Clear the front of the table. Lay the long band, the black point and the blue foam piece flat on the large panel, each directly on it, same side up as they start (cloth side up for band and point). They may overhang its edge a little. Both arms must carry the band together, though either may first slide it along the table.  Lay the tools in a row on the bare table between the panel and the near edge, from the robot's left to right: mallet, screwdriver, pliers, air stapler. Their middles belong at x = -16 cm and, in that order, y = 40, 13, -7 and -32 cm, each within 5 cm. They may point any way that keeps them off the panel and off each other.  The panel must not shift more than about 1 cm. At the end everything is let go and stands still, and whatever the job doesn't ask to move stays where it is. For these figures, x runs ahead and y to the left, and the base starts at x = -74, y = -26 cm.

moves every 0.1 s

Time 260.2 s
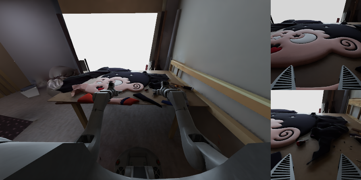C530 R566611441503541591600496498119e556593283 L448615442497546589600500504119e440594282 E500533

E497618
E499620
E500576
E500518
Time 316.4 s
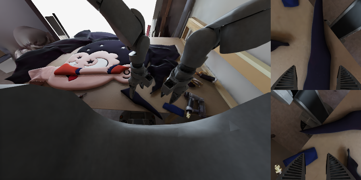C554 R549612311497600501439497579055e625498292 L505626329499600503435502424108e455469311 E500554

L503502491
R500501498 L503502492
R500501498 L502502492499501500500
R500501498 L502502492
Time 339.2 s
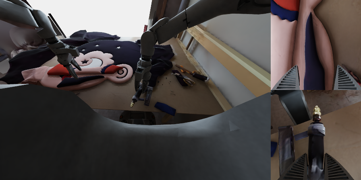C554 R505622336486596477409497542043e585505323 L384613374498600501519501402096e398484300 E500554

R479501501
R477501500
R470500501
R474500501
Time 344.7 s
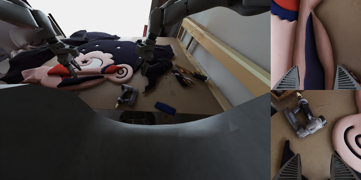C554 R512607378468594486442492581079e585506323 L384613374498600501519501402096e398484300 E500554

R624502563498545506500e566509474
R636506550498546506500e565512467
R641510532498545506500e561513460
R641515513498543506500e555514456
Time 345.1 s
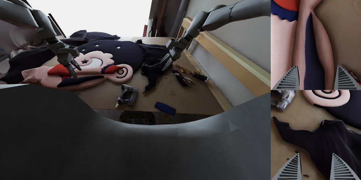C554 R565610397457590508501492600079e609510310 L384613374498600501519501402096e398484300 E500554

R633517498498540506500e547515454
R619518486498536505500e537515457
R599519478498530504500e528513462
R573515478498522503500e519510471
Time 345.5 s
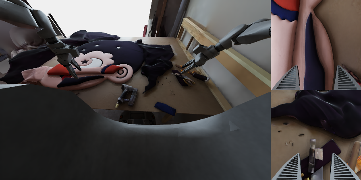C554 R608616393459587526546495589079e623515294 L384613374498600501519501402096e398484300 E500554

R544510484498513502500e510506483
R519506492499505501500e504503494
R505504495
R501503495
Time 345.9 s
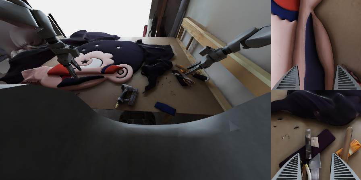C554 R616617391460587529553496585079e625516291 L384613374498600501519501402096e398484300 E500554

R501503495
R500503496
R500502496
R500502497
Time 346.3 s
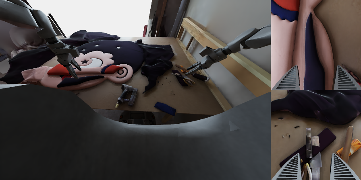C554 R616618390460587528553496585079e625516291 L384613374498600501519501402096e398484300 E500554

R500501498
hold
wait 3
R495508501500498500500
R490517502499495500500
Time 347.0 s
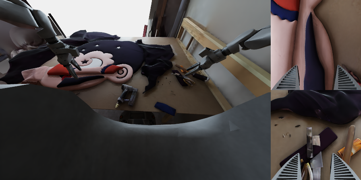C554 R615620390459587527551497586079e625517291 L384613374498600501519501402096e398484300 E500554

R486522504499494500500
R487522503500495499500
R491516501500497499500
R493511504
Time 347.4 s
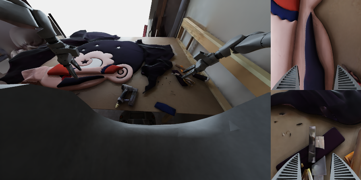C554 R611627390458588524546498589079e622522295 L384613374498600501519501402096e398484300 E500554

R494510506
R494509506
R495507505500499500500
R495506505
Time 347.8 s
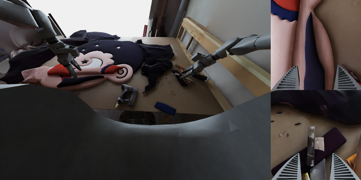C554 R610631391459588524546498589079e620525297 L384613374498600501519501402096e398484300 E500554

R496504502
R496503502
R496504504
R496504505
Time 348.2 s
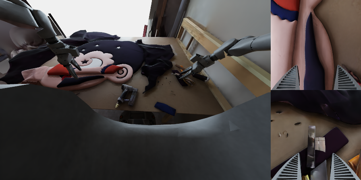C554 R609633391458588523546498589079e619526298 L384613374498600501519501402096e398484300 E500554

R496503504
R497502504
R497500504
R498499504
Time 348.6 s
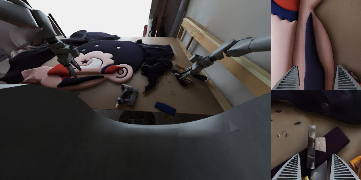C554 R608634391458588523545498589079e619527298 L384613374498600501519501402096e398484300 E500554

R498499503
R498499503
R498499503
R499499503
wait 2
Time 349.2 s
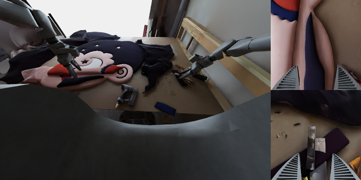C554 R608633392458588524545498589079e619527298 L384613374498600501519501402096e398484300 E500554

hold
hold
R500500500501500500460
R500500500501500500460
R502500499500500500460
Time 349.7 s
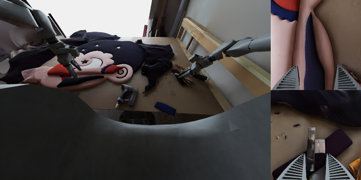C554 R608633393458587525546497589050e619527298 L384613374498600501519501402096e398484300 E500554

R503500498499500500460
R500501498499500500460
R498500500500500500460
R499487500
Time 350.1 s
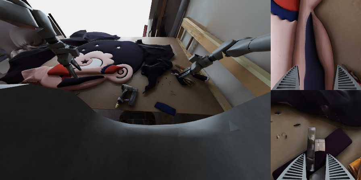C554 R607633392458588524545498589050e619526298 L384613374498600501519501402096e398484300 E500554

R502475500
R503462502
R502455501
R502460502
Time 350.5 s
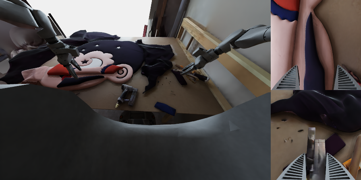C554 R607619392458588524545497589050e622517295 L384613374498600501519501402096e398484300 E500554

R501469502
R502485500
R502494499
R502500498
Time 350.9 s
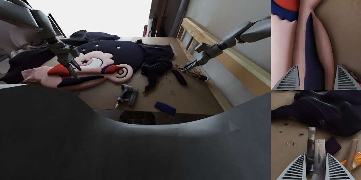C554 R607613393458587525545497589050e623514294 L384613374498600501519501402096e398484300 E500554

R502500498
R502501498
R502501498
R502501498
hold
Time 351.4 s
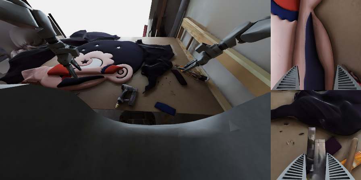C554 R608613392458588524546497589050e623514294 L384613374498600501519501402096e398484300 E500554

hold
R497499504e498501502
R485496516502500500490e494499508
R467491533505499500490e488497517
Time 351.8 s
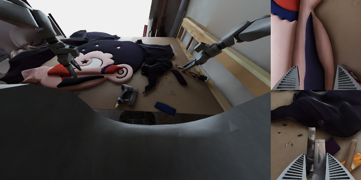C554 R605613396459588526546495589050e621513297 L384613374498600501519501402096e398484300 E500554

R446486549507499501490e481496525
R427485557507498501490e473496532
R409486557507498501490e465496536
R390488554507497501490e458497537
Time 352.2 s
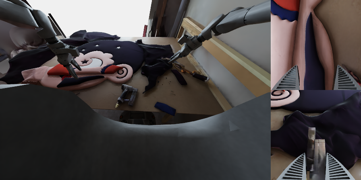C554 R575606419458584534545486588050e610512309 L384613374498600501519501402096e398484300 E500554

R372491543506496502490e451499538
R357496528504496502490e443501536
R347502508502495502490e437503532
R340509486500494502490e432505526
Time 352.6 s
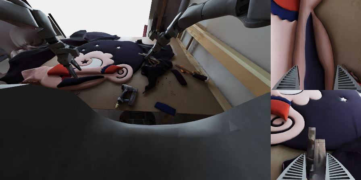C554 R518603430454580538542482589050e588512322 L384613374498600501519501402096e398484300 E500554

R340515463498494502490e429508519
R403512469498495501490e458506509
R408515455497495500490e457507504
R385517435496495500490e443509502
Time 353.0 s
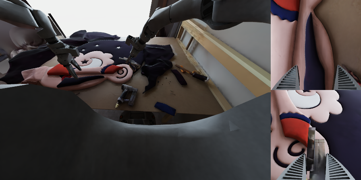C554 R472608415451581533537485592050e566514327 L384613374498600501519501402096e398484300 E500554

R413513444496494501490e459507500
R425516436496494499490e460508496
R411517415495494498490e448509491
R400520386493490498490e441511486
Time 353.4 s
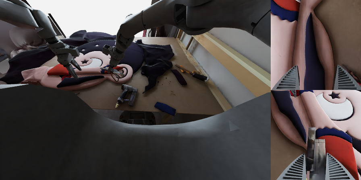C554 R437614386449583523529491595050e547517325 L384613374498600501519501402096e398484300 E500554

R421519390494490496490e448510483
R440514398495491496490e456509482
R456510414496493497490e466507484
R470508434496494498490e475506487
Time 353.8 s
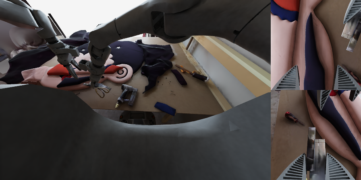C554 R415619349452587513517495598049e531520319 L384613374498600501519501402096e398484300 E500554

R482504459497496499490e484504491
R491500482e493502496
R496499494
R497498497
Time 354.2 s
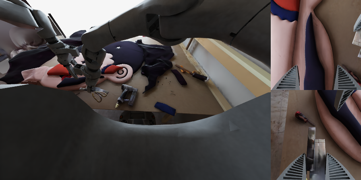C554 R412620343453587510515497599049e527521317 L384613374498600501519501402096e398484300 E500554

R497498497
R497498497
R497499497
R498500498
R499499499
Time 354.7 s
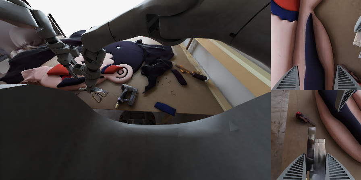C554 R412620342452587510515497599049e527521317 L384613374498600501519501402096e398484300 E500554

hold
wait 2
R500512500
R500521500
R501520500
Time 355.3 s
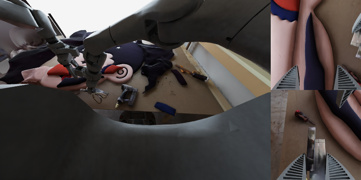C554 R411624342452587510516497599049e527524316 L384613374498600501519501402096e398484300 E500554

R500516499
R500516500e499520495
R501516500e499522495
R503515498
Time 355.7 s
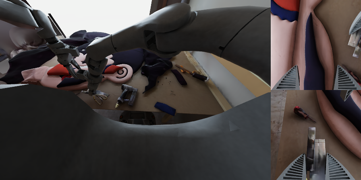C554 R411629341452587510515497599049e527530315 L384613374498600501519501402096e398484300 E500554

R502511501
R501508501
R501508500
R501508501e499513496
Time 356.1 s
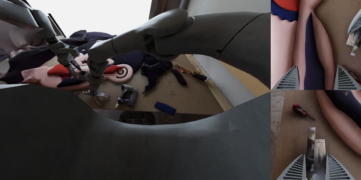C554 R411632342452587510515497599049e526532314 L384613374498600501519501402096e398484300 E500554

R501508501e499514495
R502509497
R502505499500500499526
R501503500500500500526
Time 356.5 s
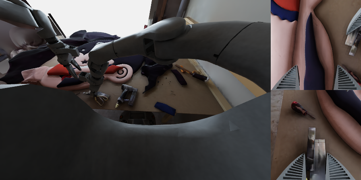C554 R411634342452587510515497599060e526535313 L384613374498600501519501402096e398484300 E500554

R501502500500500500523
hold
hold
hold
R506491500
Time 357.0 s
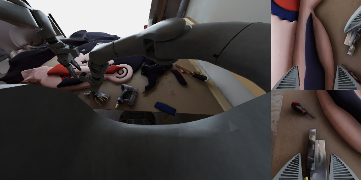C554 R412634341452587510515498599073e527535314 L384613374498600501519501402096e398484300 E500554

R511480499
R518468500
R523462500
R525460501501500499510
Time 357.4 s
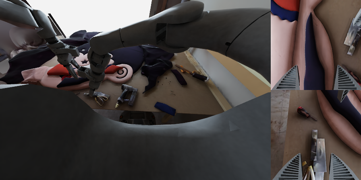C554 R418621339452587509515498599075e535528319 L384613374498600501519501402096e398484300 E500554

R524461502501500499510
R519469502501500499506e519487509
R515477502e514492506
R510490500
